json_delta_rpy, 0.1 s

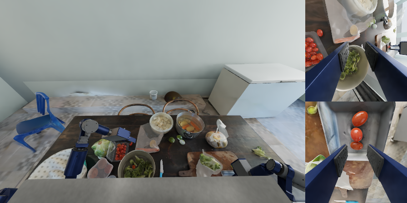R 248 -511 79, 0 0 -100, -100 -2 0, 39. L 450 131 228, 14 -59 -79, -22 -80 56, 33. Base. Camera 115 -2 858, 76 -1 -65, -1 -100 0

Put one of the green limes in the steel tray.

{"right": {"position": {"x": 9.9, "y": 10.2, "z": 18.6}, "rotation": {"roll": 0.0, "pitch": -0.2, "yaw": -0.7}, "grip": 0.47}, "left": {"grip": 0.39}}
